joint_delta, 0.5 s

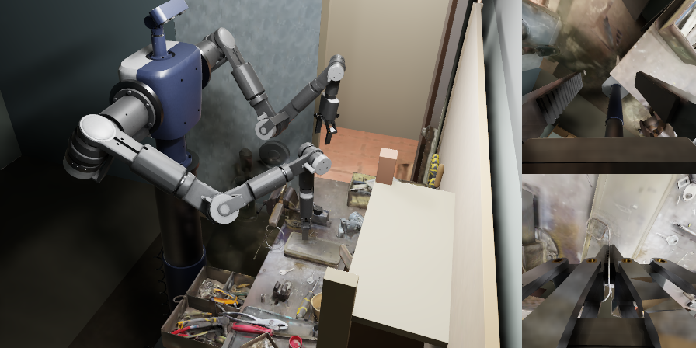R joints -33 97 41 -59 37 101 28, 508 -43 74, 3 2 -100, 32 -95 -1, 1. L joints -129 -104 90 -102 24 146 -33, 443 429 182, -11 5 -99, 67 -73 -11, 74. Camera 782 -1242 1161, -28 78 -56, 94 34 0

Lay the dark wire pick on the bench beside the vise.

R507500489501517489495499
